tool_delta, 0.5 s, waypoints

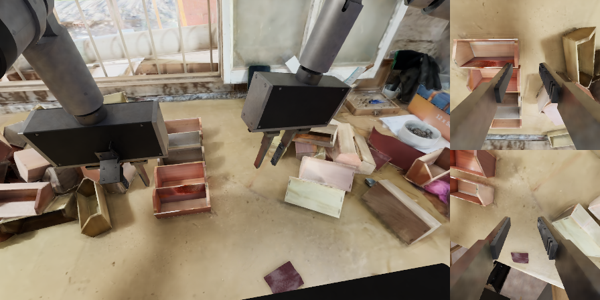R 82 309 302, -22 97 -2, 90 21 37, 34. L -173 322 259, -2 99 17, -99 0 -14, 33. Base. Head -9 43. Camera 446, 0 68 73, 100 1 0

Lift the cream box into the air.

R471558525473494436499 L500500500500500500501 B500500500 E500500
